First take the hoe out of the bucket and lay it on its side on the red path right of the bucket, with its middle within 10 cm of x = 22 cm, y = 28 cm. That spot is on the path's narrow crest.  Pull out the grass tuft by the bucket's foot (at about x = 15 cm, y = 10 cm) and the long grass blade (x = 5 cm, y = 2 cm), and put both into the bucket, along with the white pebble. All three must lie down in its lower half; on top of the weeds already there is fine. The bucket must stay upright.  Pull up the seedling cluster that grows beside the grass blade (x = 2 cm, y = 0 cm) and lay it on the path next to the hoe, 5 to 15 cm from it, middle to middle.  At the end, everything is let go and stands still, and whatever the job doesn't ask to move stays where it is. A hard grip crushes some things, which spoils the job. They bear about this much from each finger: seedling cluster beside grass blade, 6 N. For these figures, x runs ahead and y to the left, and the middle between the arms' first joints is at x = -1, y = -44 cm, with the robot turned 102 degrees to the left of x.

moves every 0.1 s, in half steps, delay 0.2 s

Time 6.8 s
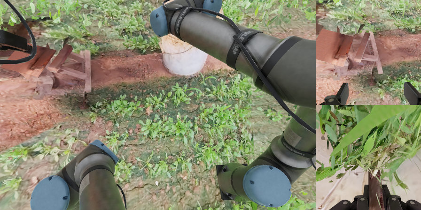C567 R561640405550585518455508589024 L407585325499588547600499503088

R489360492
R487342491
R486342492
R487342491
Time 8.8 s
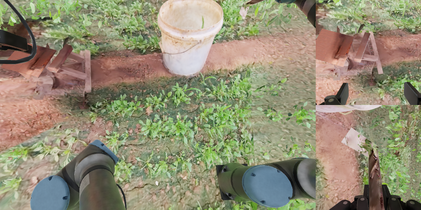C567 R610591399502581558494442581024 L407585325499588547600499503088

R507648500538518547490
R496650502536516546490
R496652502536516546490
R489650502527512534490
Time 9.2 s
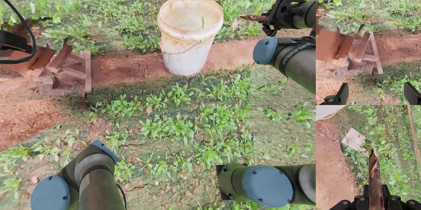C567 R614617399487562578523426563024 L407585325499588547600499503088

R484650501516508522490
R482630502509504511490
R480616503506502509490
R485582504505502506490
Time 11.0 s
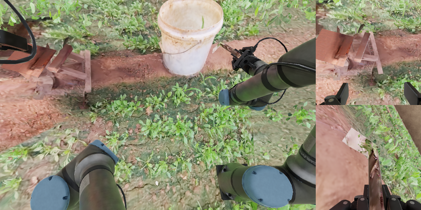C567 R609665400482542589546423545024 L407585325499588547600499503088

R497504500499500502520
R497502500499500502520
R498502499500500500520
R500502500500498500515
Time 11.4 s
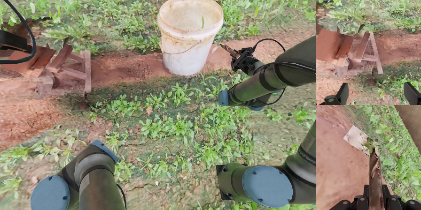C567 R609666400482542589546424545028 L407585325499588547600499503088

R500500500
hold
hold
hold
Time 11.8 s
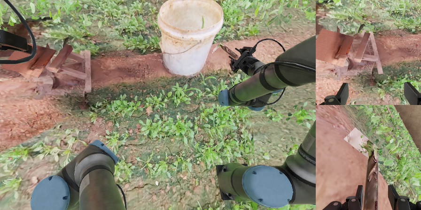C567 R608666400481542589546424546044 L407585325499588547600499503088

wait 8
R506488475
R510476448
R505468425494502501500
R494470422489502505500
R459480416465504514500
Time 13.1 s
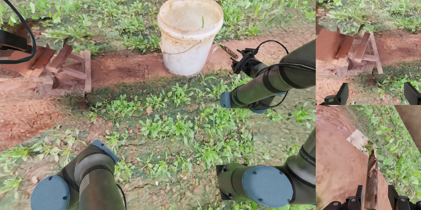C567 R609663392481543588546424546044 L407585325499588547600499503088

R430490413445504522500
R403492408430504529500
R402494407430504529500
R398496409429504530500
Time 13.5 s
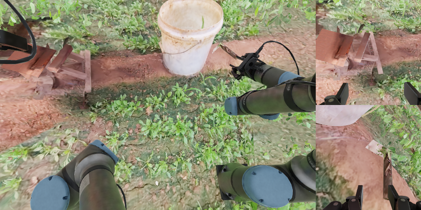C567 R601661379478561576554442561044 L407585325499588547600499503088

R400498413430504529500
R412512437441504524500
R427526457454504519500
R440554491476502510500
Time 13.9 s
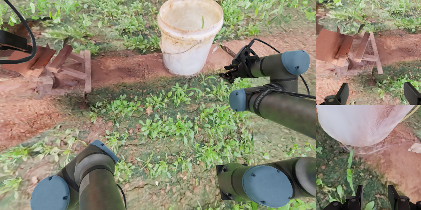C567 R583660362466583544562484577044 L407585325499588547600499503088

R447572509489500505500
R454584523
R461586526
R471570523
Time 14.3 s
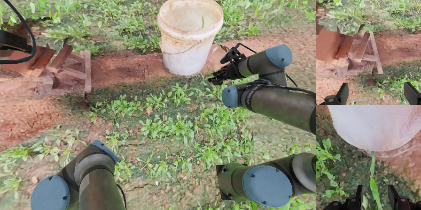C567 R572670360461586532564500577044 L407585325499588547600499503088

R476554520
R487526511
R494512505
hold
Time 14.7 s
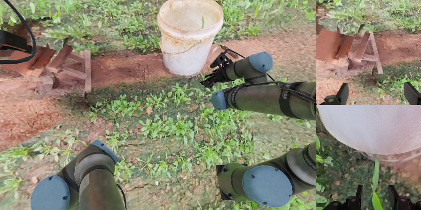C567 R567681364461587531563500577044 L407585325499588547600499503088

hold
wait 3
R500500500500500500460
R500500500500500500460
R500500500500500500460
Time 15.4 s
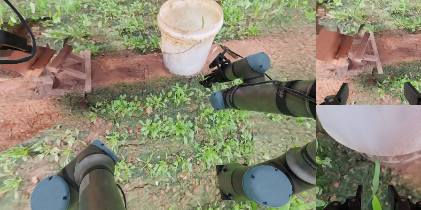C567 R566682364461587532563500577043 L407585325499588547600499503088

R500500500500500500470
R500500500500500500477
R500500500500500500477
R500500500500500500477
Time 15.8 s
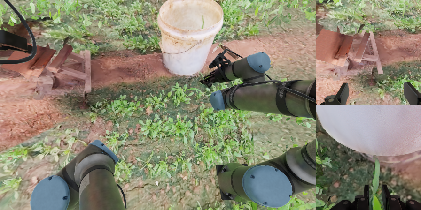C567 R566682364461587532563500577023 L407585325499588547600499503088

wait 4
R500486500
R500470500
R504452498
R505444496501500498490
R515414489500498497490
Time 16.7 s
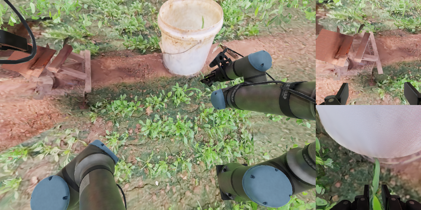C567 R566678364461587531563500577023 L407585325499588547600499503088

R522386484499496494490
R527360480497494493490
R528354478497494493490
R531350478496492492490
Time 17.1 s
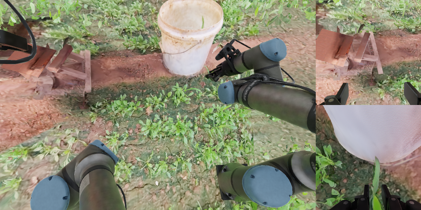C567 R570660362463588529562499579023 L407585325499588547600499503088

R529348477495490489490
R528348478495488486490
R528348478494486484490
R528350478493484483490
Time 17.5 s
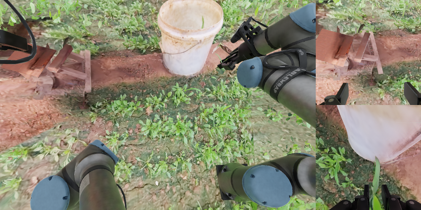C567 R574636358467591525558499582023 L407585325499588547600499503088

R525348479491484481490
R511352491492482480490
R499356504491480479490
R469388537490478476490
